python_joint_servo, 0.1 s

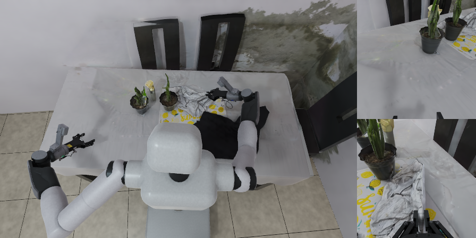R joints 39 22 -8 -53 -5 9 76, 585 -158 117, 34 80 -49, 92 -40 0, 9. L joints 63 46 -57 -90 -39 5 -66, 247 528 130, 69 -41 -60, -49 -87 4, 70. Camera -153 -2 1198, 45 2 -89, 4 -100 0
right.servo_j([0.676, 0.392, -0.142, -0.922, -0.084, 0.148, 1.323])
right.gripper.move(0.009)
left.servo_j([1.099, 0.796, -1.000, -1.568, -0.680, 0.083, -1.157])
left.gripper.move(0.070)

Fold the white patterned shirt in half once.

right.servo_j([0.657, 0.450, -0.238, -0.988, -0.033, 0.142, 1.356])
right.gripper.move(0.000)
